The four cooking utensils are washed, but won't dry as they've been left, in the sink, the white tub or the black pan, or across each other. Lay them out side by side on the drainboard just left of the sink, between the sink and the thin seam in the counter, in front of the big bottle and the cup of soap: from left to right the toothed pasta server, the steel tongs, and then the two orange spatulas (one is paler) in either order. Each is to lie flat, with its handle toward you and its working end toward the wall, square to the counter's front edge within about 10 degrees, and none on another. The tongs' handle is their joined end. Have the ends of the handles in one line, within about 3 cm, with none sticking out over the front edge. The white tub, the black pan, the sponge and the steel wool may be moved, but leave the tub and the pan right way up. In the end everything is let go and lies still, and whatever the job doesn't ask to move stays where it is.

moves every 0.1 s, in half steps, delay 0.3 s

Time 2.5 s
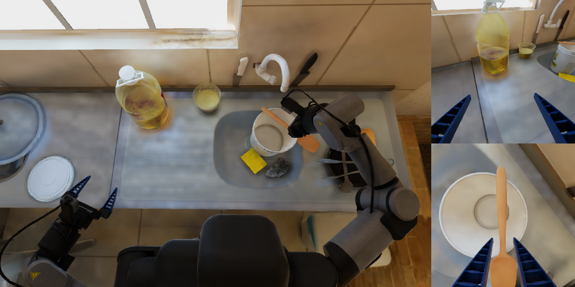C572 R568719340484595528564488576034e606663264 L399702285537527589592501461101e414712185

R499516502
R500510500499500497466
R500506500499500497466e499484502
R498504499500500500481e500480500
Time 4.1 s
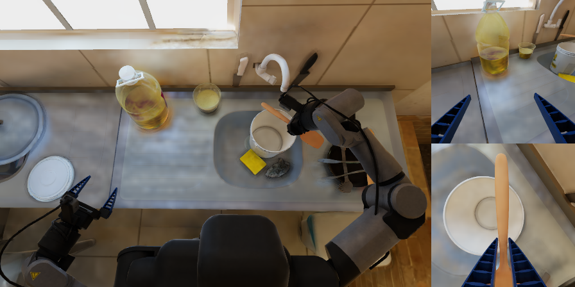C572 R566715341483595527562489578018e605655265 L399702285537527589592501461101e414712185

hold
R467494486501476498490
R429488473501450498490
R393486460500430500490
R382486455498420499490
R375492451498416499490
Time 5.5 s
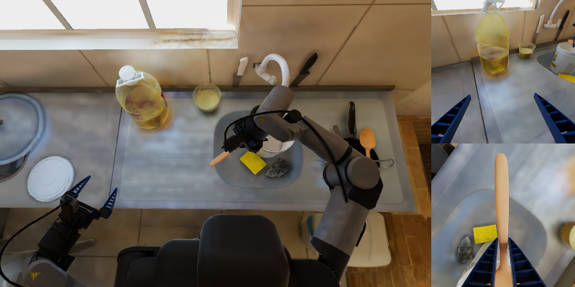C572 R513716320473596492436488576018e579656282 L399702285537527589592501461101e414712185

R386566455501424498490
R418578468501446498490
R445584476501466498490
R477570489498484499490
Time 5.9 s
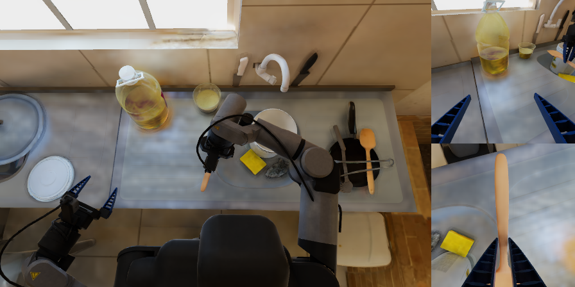C572 R488727310483596479404488524018e556660287 L399702285537527589592501461101e414712185

R493554492e482508496
R502536501e496492500
R505522503
R501510503503500499518
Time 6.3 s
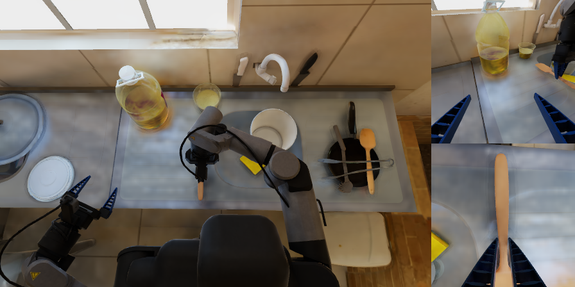C572 R478740306489596476401488501018e541666286 L399702285537527589592501461101e414712185

R498506499500500500518
R499504497500500500514
Re497488501
Re497488501
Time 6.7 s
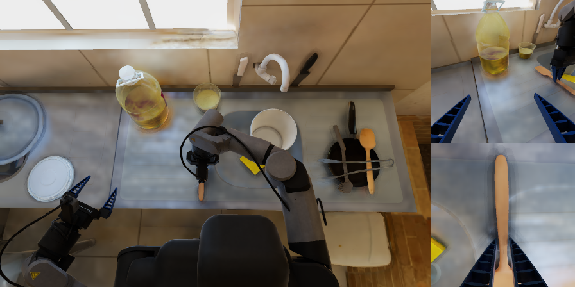C572 R479746306489597477401489502026e540665286 L399702285537527589592501461101e414712185

R505500504
hold
hold
hold
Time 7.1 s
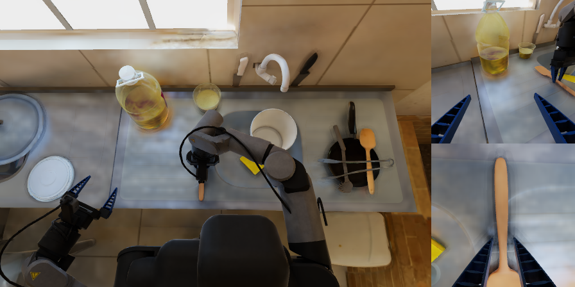C572 R479746306489597477401489502034e540664286 L399702285537527589592501461101e414712185

hold
hold
hold
hold
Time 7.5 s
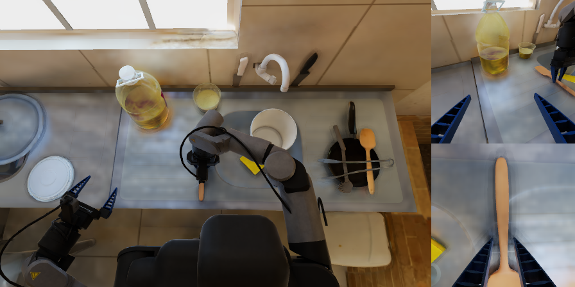C572 R479746306489597476401489502034e540664286 L399702285537527589592501461101e414712185

hold
R501480503
R504460506
R534436507501508498500
R563424508504516497500
R600436508506524496500e611426500
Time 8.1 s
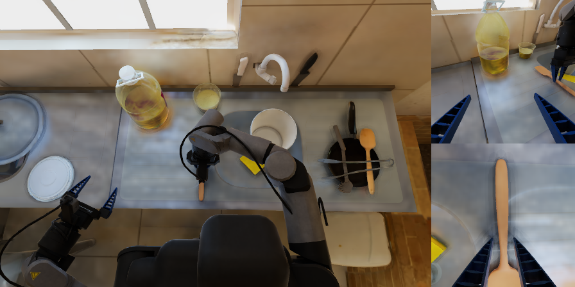C572 R479744306489597476401489502034e542662286 L399702285537527589592501461101e414712185

R623452503507532495500e628428488
R641464505507534490500
R637468501506534492500
R635472500506536492500
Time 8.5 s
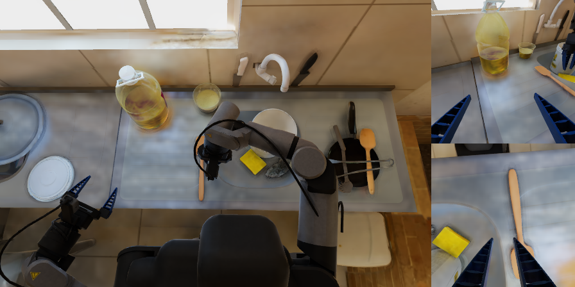C572 R494731307487597480402490516034e558651286 L399702285537527589592501461101e414712185

R638474499506534492500
R638476499504534491507
R638478499502536490507
R638480499502536490509
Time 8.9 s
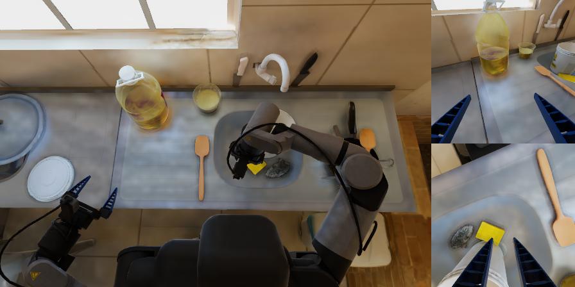C572 R519725307489598487408495538034e580643280 L399702285537527589592501461101e414712185

R638480499502536490506
R640482500502536490508
R638482499502538490505
R640484500501538489508
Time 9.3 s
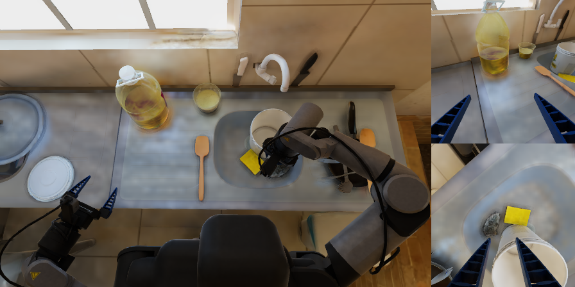C572 R551720307493599492422500563044e599638266 L399702285537527589592501461101e414712185

R640486500501536489506
R639490497500536491508
R639492496498538490505
R641494496496538489505
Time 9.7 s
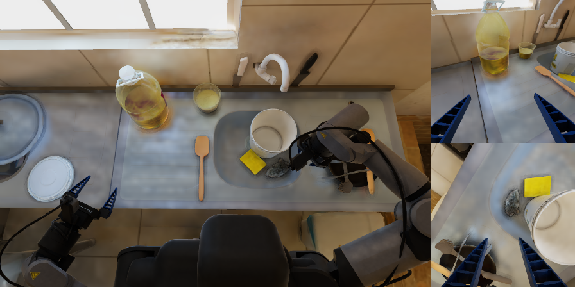C572 R580716307499600495441504581054e609638254 L399702285537527589592501461101e414712185

R639496497495538491500
R639504496495538491500
R640508494496538489500
R605524493497528492500
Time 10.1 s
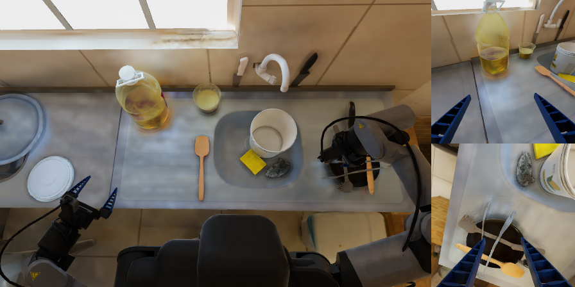C572 R608714307504600493465508593061e613639248 L399702285537527589592501461101e414712185

R575542491495520496500
R537530493496510498500
R513512495
hold
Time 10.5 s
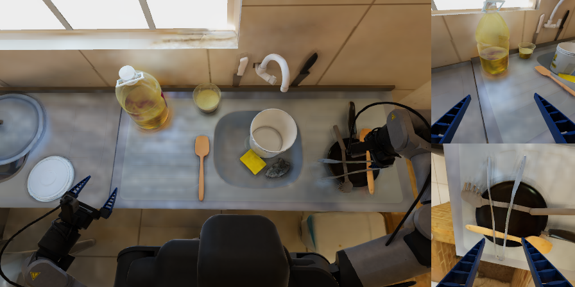C572 R633717306508599490487511599062e613640250 L399702285537527589592501461101e414712185

hold
R500538491501502498500
R501576483504502497500
R505578476
R507562481
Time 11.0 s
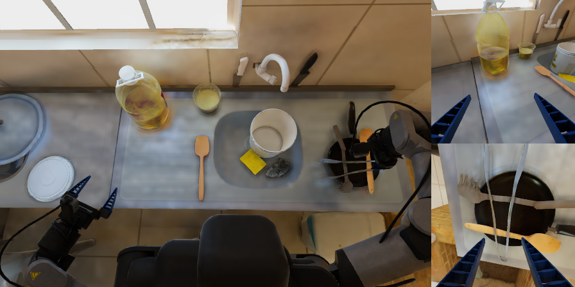C572 R636720306508599489490512599062e612642251 L399702285537527589592501461101e414712185

R504540491
R501526494e505522498
R499514497498500499460e505518498
R499508493497502501460
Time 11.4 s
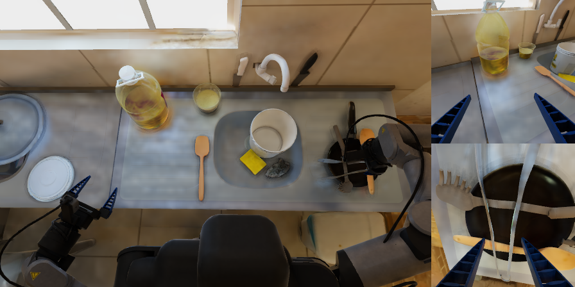C572 R637734303509599491491510599062e615645249 L399702285537527589592501461101e414712185

R500504496500500500460
R499504497500500500460
R501502498498500499460
R501502498498500499460
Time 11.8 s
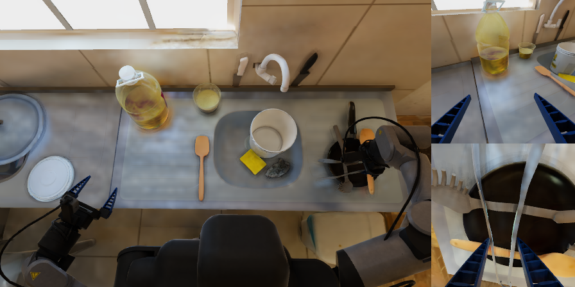C572 R637736303509599490491510599046e615647249 L399702285537527589592501461101e414712185

R499488497
R501476498
R499446502
R498424504
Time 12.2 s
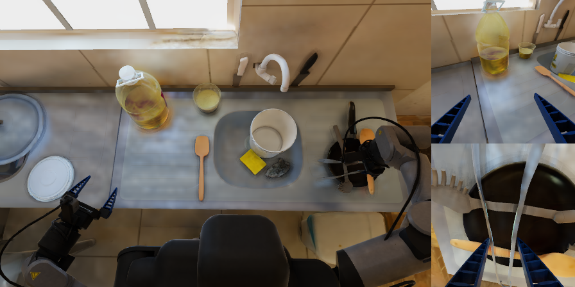C572 R636736303509599490491511599046e615647249 L399702285537527589592501461101e414712185

R479436508501506503490
R459458507500512504490
R469480505498506504490
R489492504
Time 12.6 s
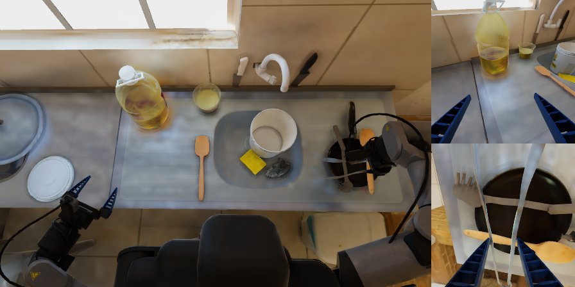C572 R636726302509599489492512599046e615644247 L399702285537527589592501461101e414712185

R499496502
R499496502
R499496502
hold
